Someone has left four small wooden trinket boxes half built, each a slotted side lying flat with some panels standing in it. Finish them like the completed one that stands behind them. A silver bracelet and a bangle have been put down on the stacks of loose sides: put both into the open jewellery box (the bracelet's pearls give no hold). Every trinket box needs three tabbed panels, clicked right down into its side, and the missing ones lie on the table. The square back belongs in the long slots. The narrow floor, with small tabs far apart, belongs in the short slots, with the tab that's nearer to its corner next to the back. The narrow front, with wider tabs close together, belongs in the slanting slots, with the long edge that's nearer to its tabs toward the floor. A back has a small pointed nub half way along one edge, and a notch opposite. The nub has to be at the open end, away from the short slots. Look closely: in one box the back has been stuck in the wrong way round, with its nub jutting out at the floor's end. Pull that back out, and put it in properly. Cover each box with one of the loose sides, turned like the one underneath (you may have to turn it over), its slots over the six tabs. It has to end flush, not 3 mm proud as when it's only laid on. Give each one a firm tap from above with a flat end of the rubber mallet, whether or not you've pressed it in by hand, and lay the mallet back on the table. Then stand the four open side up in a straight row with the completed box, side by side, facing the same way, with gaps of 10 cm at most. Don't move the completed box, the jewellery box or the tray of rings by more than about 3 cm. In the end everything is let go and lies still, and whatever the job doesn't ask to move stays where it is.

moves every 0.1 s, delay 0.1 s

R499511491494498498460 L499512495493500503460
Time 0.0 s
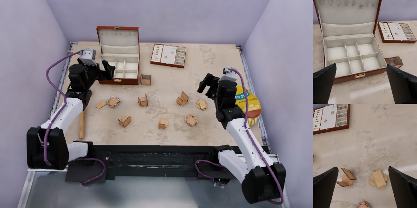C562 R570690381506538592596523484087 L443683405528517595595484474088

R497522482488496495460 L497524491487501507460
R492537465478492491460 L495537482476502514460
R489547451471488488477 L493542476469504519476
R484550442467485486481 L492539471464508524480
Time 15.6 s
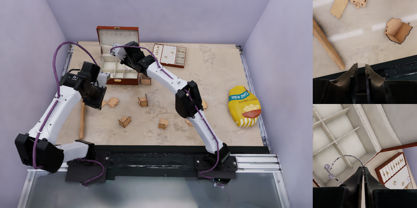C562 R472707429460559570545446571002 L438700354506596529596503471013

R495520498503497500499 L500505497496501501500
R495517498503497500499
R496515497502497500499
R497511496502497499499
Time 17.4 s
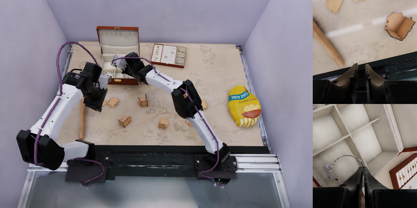C562 R472721427459561568541445573002 L438702352505597524596502470013

R500493501
R500493501
R500493501
R500493501
R500493501
R500493501
R500494501
R500496501
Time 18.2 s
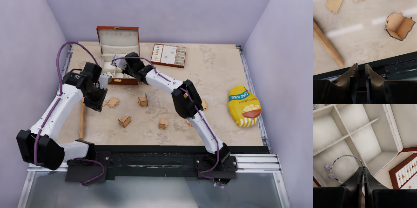C562 R472721427459560568541445573002 L438702352505597524596502470013

hold
hold
hold
R500500501500500500514 L500499500501500500508
R500500500500500500512 L500499500501500500508
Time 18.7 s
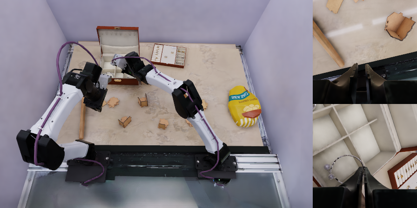C562 R472720427459560569541445573002 L438702352505597524596502470014

R500500500500500500510 L500499500501499500507
hold
hold
hold
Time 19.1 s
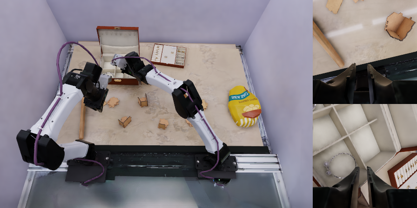C562 R472720427459560569541445573013 L438702352505597524595502470021

hold
hold
R501501500
R501502499499500499500
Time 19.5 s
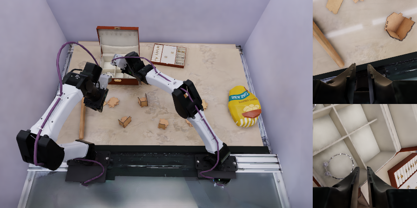C562 R472720427459560569541445573013 L439702352505597524595502470021

R503496497498500498500
R505491496496500497500
R505476495496501498500
R505463496497501499500
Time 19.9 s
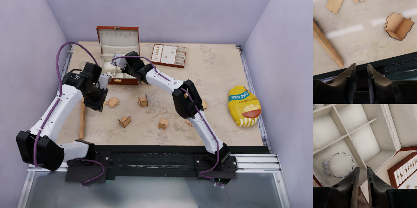C562 R472718427460561568541445573013 L439702352505597525596502471021

R513466490496504501500
R522475482494508503500
R543489466487513502500 L500501500500501500500
R558503453482516501500 L500500501
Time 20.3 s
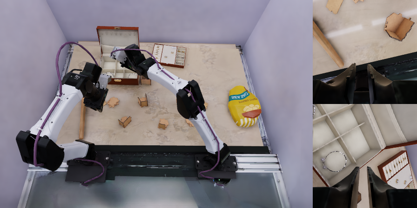C562 R474705425460560569544446572013 L439702352505597525596502471021

R570512444478519500500 L503501504500509502500
R574516439476520499500 L506501507500516504500
R578516440476522499500 L516504514500531507500
R579518440475523499500 L524505520500543510500
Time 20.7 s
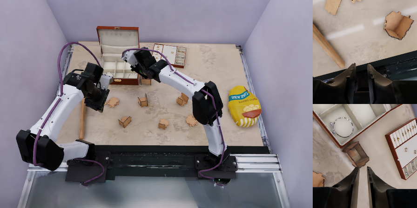C562 R491702408468569564555459573013 L440702352506597524593503464021

R580519438475523499500 L533505527500553511500
R579520436474523499500 L537502531502558511500
R578520433474523499500 L538501532502560511500
R575519431473522499500 L538502531502561510500
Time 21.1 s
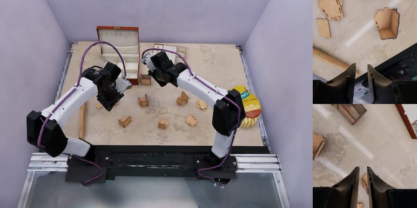C562 R514700392478579557570471565013 L451706357507598516564508424021

R574519429472522500500 L537503530501562510500
R573520428472521500500 L537503530501562509500
R573520426471522500500 L538504529500563509500
R571519425471521500500 L539504528499563508500
